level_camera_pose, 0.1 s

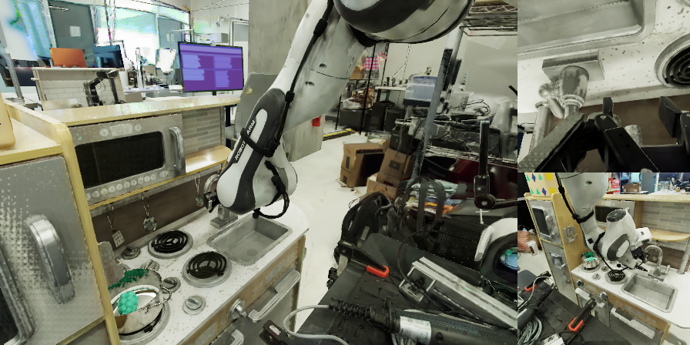R -113 405 720, -39 82 43, -75 0 -66, 44. Camera 529, 1 37 93, 100 -3 0
R472601430461582543425500434044

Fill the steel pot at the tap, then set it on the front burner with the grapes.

done
